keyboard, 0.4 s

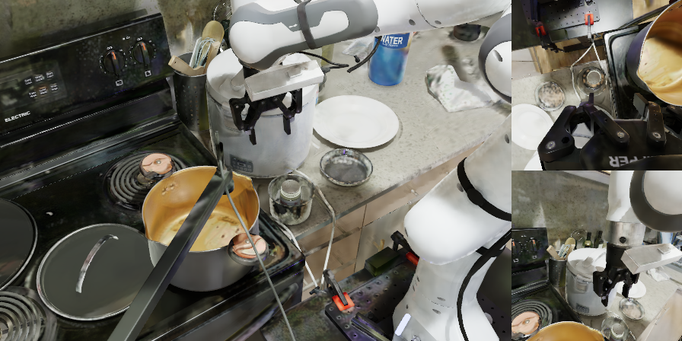R 25 713 881, 10 99 -9, -93 6 -35, 70. Camera 928, 0 68 74, 100 1 0

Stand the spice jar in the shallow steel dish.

> d18 f51 w3 i2 j2
